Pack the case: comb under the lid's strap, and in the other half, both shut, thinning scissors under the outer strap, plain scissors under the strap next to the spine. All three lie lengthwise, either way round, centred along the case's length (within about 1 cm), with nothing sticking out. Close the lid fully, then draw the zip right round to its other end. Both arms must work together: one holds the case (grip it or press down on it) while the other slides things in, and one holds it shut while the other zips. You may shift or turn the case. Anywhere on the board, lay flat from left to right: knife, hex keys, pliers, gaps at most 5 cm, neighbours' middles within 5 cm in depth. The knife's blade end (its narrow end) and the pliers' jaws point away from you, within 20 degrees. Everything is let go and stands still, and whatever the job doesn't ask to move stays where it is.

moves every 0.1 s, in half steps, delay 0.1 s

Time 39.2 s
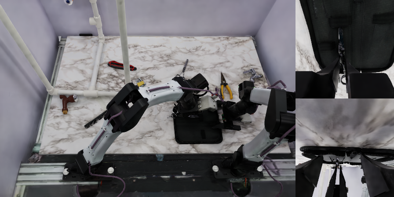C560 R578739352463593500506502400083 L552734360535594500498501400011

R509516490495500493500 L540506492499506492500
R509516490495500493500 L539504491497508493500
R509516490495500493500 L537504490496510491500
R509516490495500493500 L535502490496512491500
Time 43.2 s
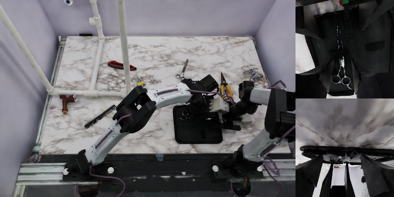C560 R578739352463593500506502400083 L567733358547588494486501401039

R509516490494500491500 L463436500499494509500
R509516490494500491500 L443424497499490509500
R511516491495500493500 L411432493499484507500
R511516491495500493500 L388430495500478504500
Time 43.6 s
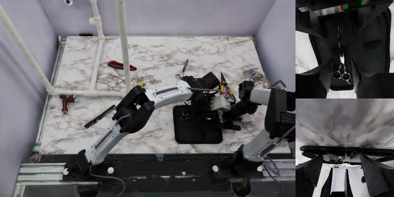C560 R578739352463593500506502400083 L566728358547588494486501401039

R511516489495500493500 L378436497501476502500
R509516490494500491500 L410450512504476499500
R509516490494500491500 L415468515503476497500
R509516490495500493500 L411482510502476499500
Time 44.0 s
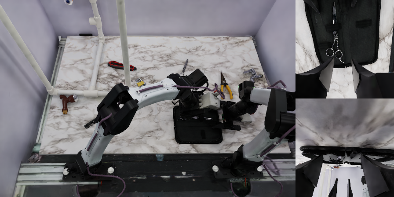C560 R578739352463593500506502400083 L552721356547588497493501400039

R511516491495500493500 L391490503500474500500
R511516491495500493500 L412480507502476499500
R509516490494500491500 L414474511505476496500
R509516490495500493500 L416476510504476494500
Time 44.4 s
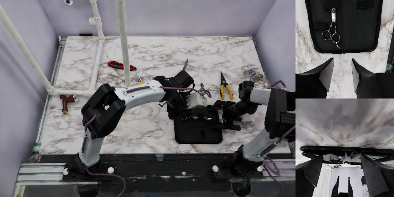C560 R578739352463593500506502400083 L540721355547588500501500400039

R509516490495500493500 L395490501503474497500
R511516489494500491500 L412488505502476499500
R509516490494500491500 L413486505503478497500
R509516490495500493500 L413488503503478497500
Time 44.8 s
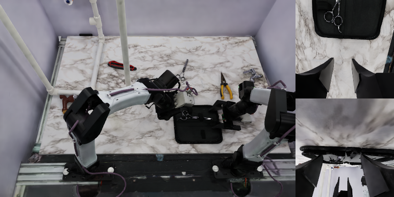C560 R578739352463593500506502400083 L528719355549587506509501400039

R511516489494500491500 L393498496500476500500
R511516491494500491500 L410496497500478500500
R511516489494500491500 L415494498499480498500
R511516491495500493500 L412498495499480498500
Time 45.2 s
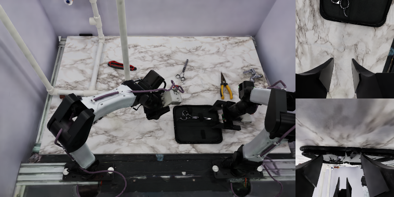C560 R578739352463593500506502400083 L516718355550586511518503402039

R511516491495500493500 L396504488497478499500
R511516489494500491500 L412500490497482499500
R509516490494500491500 L417500486499484498500
R509516490495500493500 L415504482497486499500
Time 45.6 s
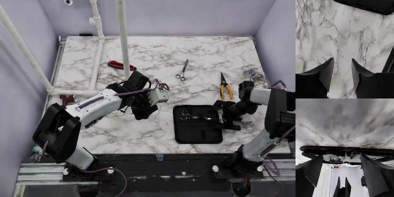C560 R578739352463593500506502400083 L504717356550585518529504404039

R511516489495500493500 L398510477496484500500
R511516489495500493500 L415508481496486500500
R509516490494500491500 L415508476494488500500
R509516490494500491500 L412514469492490501500
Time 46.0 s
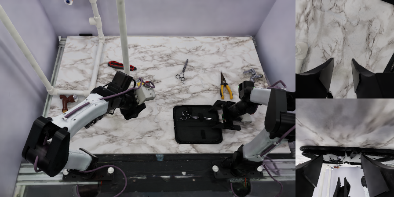C560 R578739352463593500506502400083 L492716357550582525537506407039

R509516490495500493500 L397518464489488500500
R511516489495500493500 L414518463490490502500
R511516491495500493500 L420516461489492500500
R509516490494500491500 L421518459489492500500
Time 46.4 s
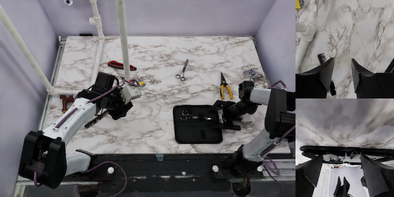C560 R578739352463593500506502400083 L479716357549581531545507411039

R509516490494500491500 L405520456488488498500
R509516490495500493500 L423520458488490498500
R511516491495500493500 L430522455488494496500
R511516489495500493500 L431526452488494496500
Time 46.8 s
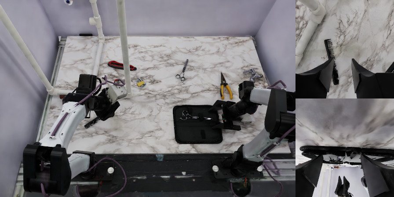C560 R578739352463593500506502400083 L465715357546580537553508416039

R509516490494500491500 L418528451487492494500
R509516490494500491500 L438524454487494494500
R509516490495500493500 L453526454489498494500
R511516491495500493500 L467530455488500492500
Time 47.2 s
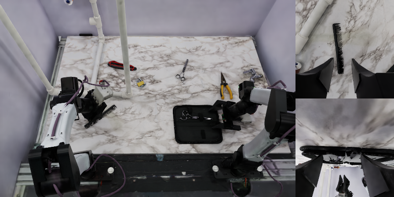C560 R578739352463593500506502400083 L452717356543580541560508420039

R511516489495500493500 L465532456487498490500
R509516490494500491500 L468534457487496490500
R509516490494500491500 L485530458487500490500
R509516490495500493500 L494526459487500488500
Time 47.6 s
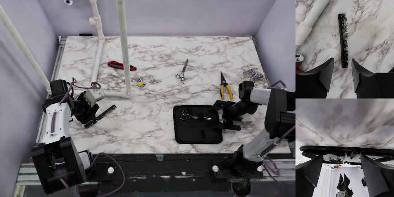C560 R578739352463593500506502400083 L444719356542580543562509422039

R511516491495500493500 L499524460487500488500
R511516489495500493500 L499524460487498488500
R509516490494500491500 L500522461487498488500
R509516490494500491500 L502524462487498488500
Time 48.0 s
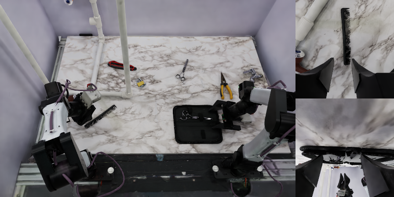C560 R578739352463593500506502400083 L441720355541580544563510423039

R509516490495500493500 L502524462486498486500
R511516491495500493500 L507522463486498486500
R511516489495500493500 L513518462486498486500
R509516490494500491500 L518516465487500488500
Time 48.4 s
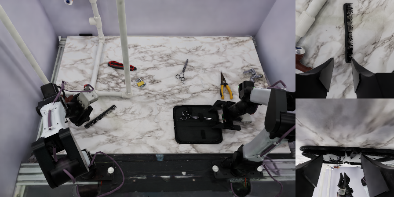C560 R578739352463593500506502400083 L438721355541580545564510424039

R509516490494500491500 L520514464487500488500
R509516490495500493500 L520514464486500486500
R511516489495500493500 L520514464486500486500
R511516491495500493500 L519514467487498488500
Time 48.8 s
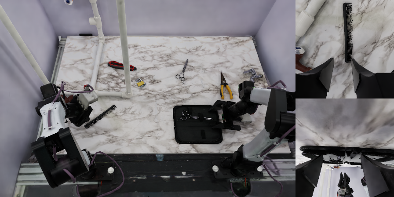C560 R578739352463593500506502400083 L438722354542580543564508423039

R509516490494500491500 L516510474490498491500
R509516490494500491500 L511506485493500494500
R509516490495500493500 L504500494
R511516491495500493500
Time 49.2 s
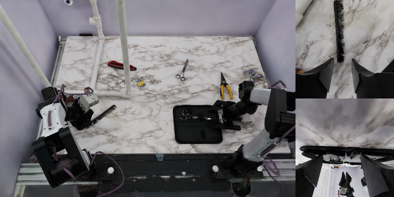C560 R578739352463593500506502400083 L441723350545580540564502423039

R511516489494500491500 L497498503
R509516490494500491500 L498498505
R509516490495500493500 L498498505
R511516491495500493500 L498498505
R511516489494500491500 L497498503
R509516490494500491500
R509516490495500493500
R511516491495500493500
R511516491494500491500
R509516490494500491500 L503520514503500501505
R509516490494500491500 L508538520503498501505
R511516489494500491500 L509546522
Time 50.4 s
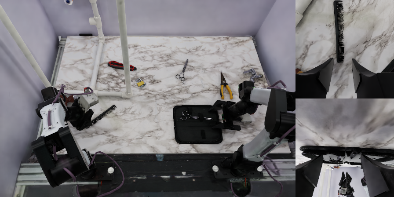C560 R578739352463593500506502400083 L441724351546580540564501423042

R511516491495500493500 L510550520
R511516491495500493500 L502542521
R511516491495500493500 L499538520503496503500
R509516490494500491500 L500528515
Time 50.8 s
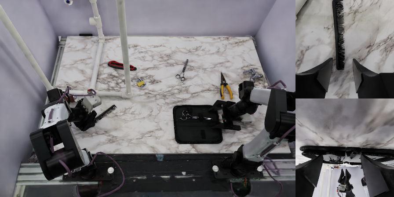C560 R578739352463593500506502400083 L442731353547579539564500423044

R509516490494500491500 L498526512
R509516490495500493500 L499524507
R511516491495500493500 L499528503
R511516491494500491500 L500524500
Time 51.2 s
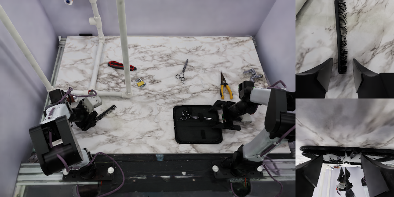C560 R578739352463593500506502400083 L442734354546579540564501423044

R509516490494500491500 L498524501
R509516490495500493500 L498524501
R511516489495500493500 L500520500
R511516491494500491500 L499516498
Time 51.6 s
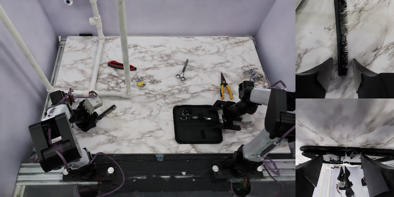C560 R578739352463593500506502400083 L442736354546579540564501423044

R509516490494500491500 L500510500
R509516490495500493500 L501510497
R511516491495500493500 L500510496
R511516489494500491500 L500510496
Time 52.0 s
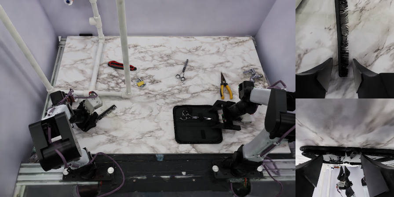C560 R578739352463593500506502400083 L442737355546579541564502423044

R509516490494500491500 L500508496
R509516490495500493500 L499506498
R511516491495500493500 L499506496
R511516489495500493500 L498506494
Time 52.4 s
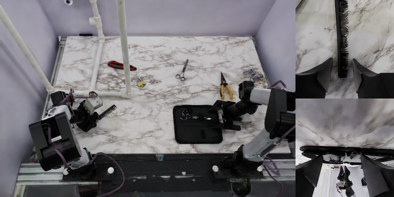C560 R578739352463593500506502400083 L442737355546579541565502424044

R509516490495500493500 L498506494
R509516490495500493500 L498506494
R509516490494500491500 L498506494
R509516490494500491500 L498506494
R509516490495500493500 L500500500500500500492
R511516489495500493500 L501494504503500497492
R511516491495500493500 L501494504503500497484
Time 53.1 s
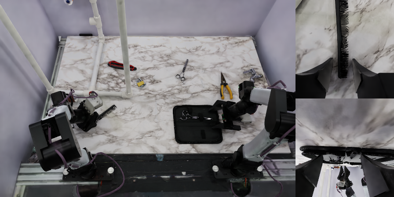C560 R578739352463593500506502400083 L442737355546578542565502424040

R509516490494500491500 L500494504501500497484
R509516490494500491500 L500494504501500497484
R509516490495500493500 L500494504502500499484
R511516491495500493500 L499494503502500499486
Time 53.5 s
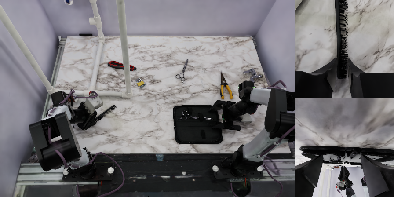C560 R578739352463593500506502400083 L443737355546578542565502424022

R511516489494500491500 L499494503502500499486
R509516490494500491500 L500494504502500499492
R509516490495500493500 L499494503502500499492
R511516491495500493500 L499494503502500499492
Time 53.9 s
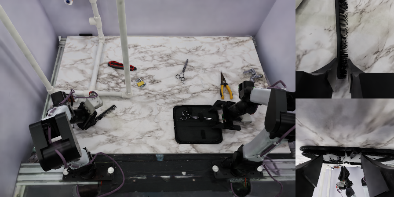C560 R578739352463593500506502400083 L443737355546578542566501424022

R511516491494500491500 L499496503
R509516490494500491500 L500496504
R509516490495500493500 L501496504
R511516491495500493500 L501496504
R511516491494500491500 L498486501
R509516490494500491500 L497476497
R509516490495500493500 L494454491
R511516491495500493500 L491434493
R511516489494500491500 L500422489
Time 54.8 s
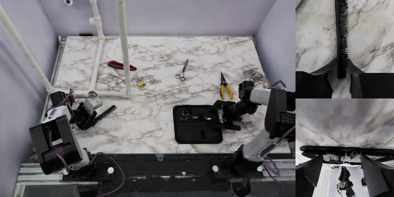C560 R578739352463593500506502400083 L442734354546578542566501425022

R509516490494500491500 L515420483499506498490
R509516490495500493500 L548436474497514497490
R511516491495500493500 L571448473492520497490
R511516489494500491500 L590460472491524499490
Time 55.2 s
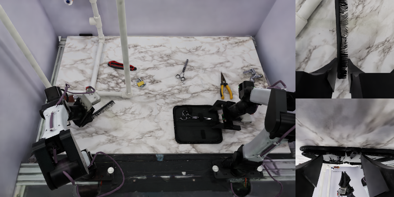C560 R578739352463593500506502400083 L444723353546578543564505423022

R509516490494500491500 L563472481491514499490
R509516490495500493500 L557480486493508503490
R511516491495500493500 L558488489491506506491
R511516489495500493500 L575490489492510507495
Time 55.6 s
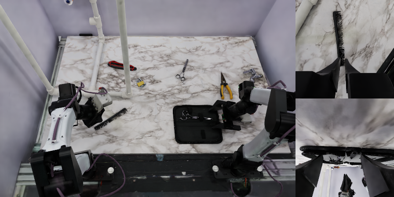C560 R578739352463593500506502400083 L457719349553578534553502415009

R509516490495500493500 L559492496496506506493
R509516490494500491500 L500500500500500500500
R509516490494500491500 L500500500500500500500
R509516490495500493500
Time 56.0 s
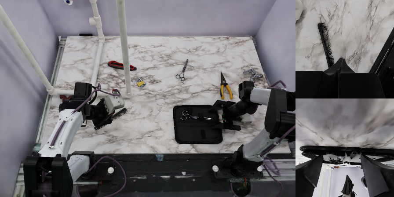C560 R578739352463593500506502400083 L465718347554579528547499412000

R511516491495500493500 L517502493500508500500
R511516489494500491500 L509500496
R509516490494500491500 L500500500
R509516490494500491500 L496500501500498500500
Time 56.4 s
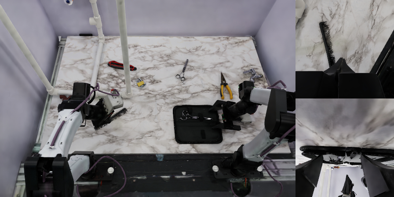C560 R578739352463593500506502400083 L466718347554579528546500411000

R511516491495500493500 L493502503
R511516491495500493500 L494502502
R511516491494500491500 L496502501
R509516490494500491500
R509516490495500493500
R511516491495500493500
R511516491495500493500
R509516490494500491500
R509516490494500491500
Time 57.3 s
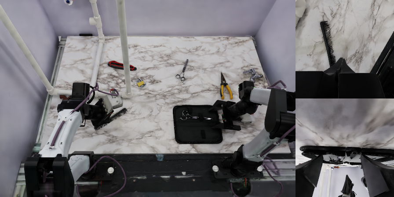C560 R578739352463593500506502400083 L465718347554579528547500412000

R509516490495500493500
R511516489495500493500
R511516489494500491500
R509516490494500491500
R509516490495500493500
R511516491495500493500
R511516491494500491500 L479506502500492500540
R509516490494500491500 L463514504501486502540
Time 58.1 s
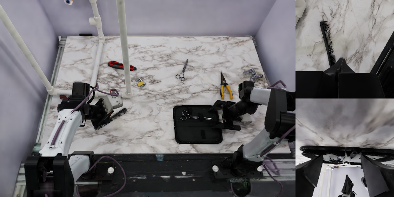C560 R578739352463593500506502400083 L465718347554579528547500411004

R509516490495500493500 L462514502501486502537
R511516489495500493500 L467520498499490503507
R511516491494500491500 L473520496499494503500
R509516490494500491500 L473520496499492503500
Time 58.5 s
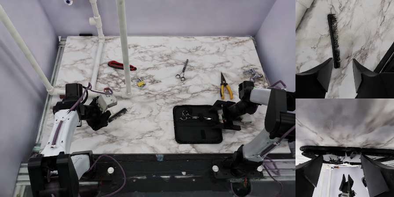C560 R578739352463593500506502400083 L459719348551579533554501416044

R509516490495500493500 L476520494501494502500
R511516491495500493500 L487516494
R511516491495500493500 L488514496500498500500
R509516490494500491500 L488510498501498502500
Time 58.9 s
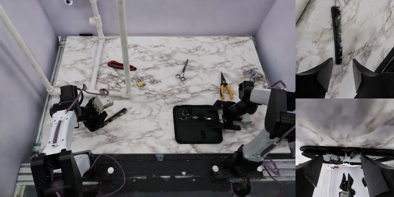C560 R578739352463593500506502400083 L455721348549580535557501418044

R509516490495500493500 L485512500501496502500
R509516490495500493500 L485514500501496502500
R511516489495500493500 L486514497
R509516490494500491500 L492512497
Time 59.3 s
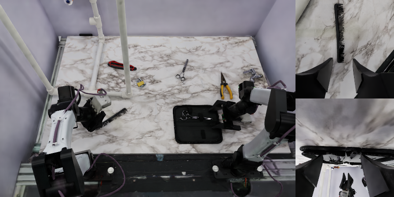C560 R578739352463593500506502400083 L453721348548580537559502419044

R509516490494500491500 L497508499
R509516490495500493500 L502508499
R511516491495500493500 L501508497
R511516491494500491500 L501508497
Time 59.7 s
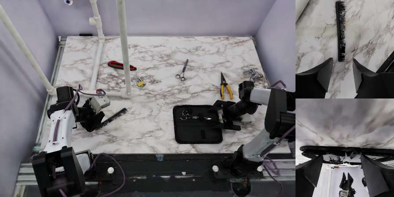C560 R578739352463593500506502400083 L452722348547580537559502420044

R509516490494500491500 L502506499
R509516490495500493500
R511516491495500493500
R511516491494500491500
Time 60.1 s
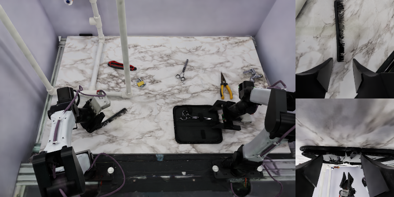C560 R578739352463593500506502400083 L452723348548580537559502419044

R509516490494500491500
R509516490494500491500
R511516491495500493500
R511516491495500493500
R511516489494500491500 L506522509
R509516490495500493500 L511540517
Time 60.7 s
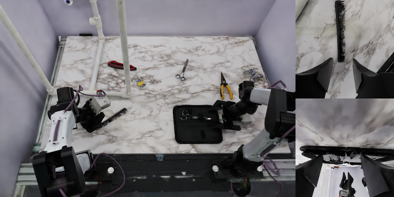C560 R578739352463593500506502400083 L452723348547580537559502419044

R509516490495500493500 L512546519
R511516489494500491500 L509542522
R509516490494500491500 L502532527505496502500
R509516490494500491500 L500528526505496502500
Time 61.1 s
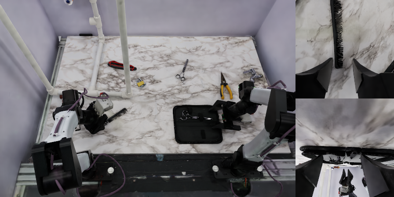C560 R578739352463593500506502400083 L454730349549580535558500419044

R511516491494500491500 L499522520505496502500
R511516491495500493500 L498516516504496505500
R511516491495500493500 L496514512503496503500
R511516489495500493500 L496518510
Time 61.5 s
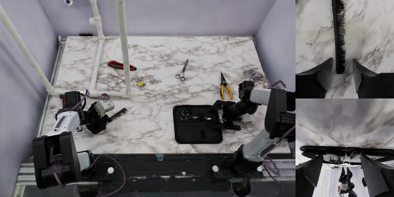C560 R578739352463593500506502400083 L455734351549579536559501419044

R509516490495500493500 L494518507
R509516490494500491500 L494518507
R509516490494500491500 L494516507
R509516490494500491500 L494512507
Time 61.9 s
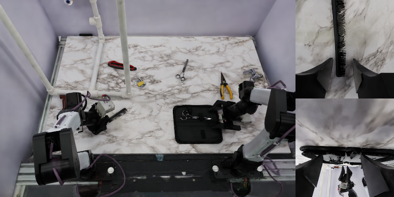C560 R578739352463593500506502400083 L455736351549579537559501419044

R511516489495500493500 L495508504
R511516491495500493500 L494506502
R511516489494500491500 L496506500
R509516490494500491500 L496506500
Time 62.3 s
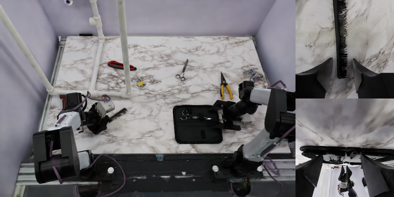C560 R578739352463593500506502400083 L455737352549578538559502419044

R509516490495500493500 L496506500
R511516491494500491500 L495506498
R511516489494500491500 L495506498
R509516490495500493500 L495506498
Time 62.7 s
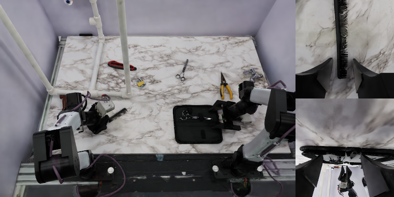C560 R578739352463593500506502400083 L455737352549578538559502420044

R511516491495500493500 L495506498
R511516491494500491500 L495506498
R509516490494500491500 L497506497
R509516490495500493500 L496506495
R511516491495500493500 L496506495
R511516491494500491500 L499502498499500503492
R509516490494500491500 L501498502500500500492
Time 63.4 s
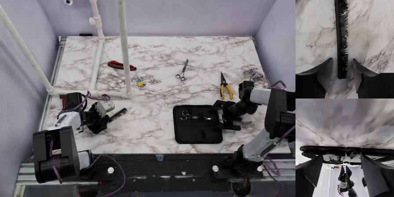C560 R578739352463593500506502400083 L455737352549578538560502420043

R509516490495500493500 L500500500500500500484
R511516491495500493500 L500500500499500498484
R511516489494500491500 L500498500500500500484
R509516490494500491500 L499500498500500500484
